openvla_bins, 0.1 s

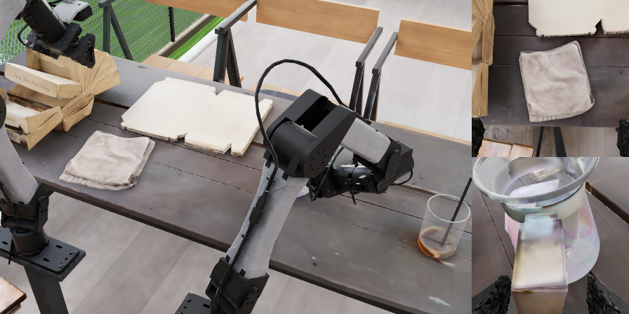R 178 44 1235, -54 0 84, 82 -24 53, 57. L -353 -215 1187, 20 42 88, 90 27 -33, 94. Camera 877, 0 -79 -62

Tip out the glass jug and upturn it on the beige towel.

128 128 128 128 129 128 152 128 128 128 128 128 128 255
